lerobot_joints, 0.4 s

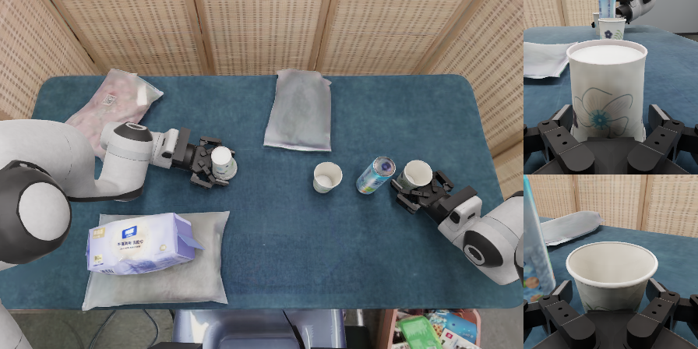R joints -23 40 -11 -128 114 105 149, 552 -400 33, 82 50 -29, 52 -85 2, 85. L joints 22 55 -18 -101 -57 111 104, 561 94 15, -11 -94 -33, -99 12 0, 85. Camera 230 3 851, 35 0 -94, 3 -100 1
{"right_j1.pos": -23.1, "right_j2.pos": 40.3, "right_j3.pos": -11.3, "right_j4.pos": -127.8, "right_j5.pos": 113.5, "right_j6.pos": 105.1, "right_j7.pos": 149.1, "right_grip.pos": 100, "left_j1.pos": 22.2, "left_j2.pos": 54.7, "left_j3.pos": -17.6, "left_j4.pos": -101.1, "left_j5.pos": -57.5, "left_j6.pos": 111.0, "left_j7.pos": 103.8, "left_grip.pos": 100}

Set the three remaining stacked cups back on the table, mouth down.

{"right_j1.pos": -25.3, "right_j2.pos": 38.1, "right_j3.pos": -14.9, "right_j4.pos": -131.6, "right_j5.pos": 109.2, "right_j6.pos": 101.8, "right_j7.pos": 148.1, "right_grip.pos": 100, "left_j1.pos": 24.2, "left_j2.pos": 51.4, "left_j3.pos": -16.1, "left_j4.pos": -101.4, "left_j5.pos": -56.1, "left_j6.pos": 106.9, "left_j7.pos": 102.5, "left_grip.pos": 100}
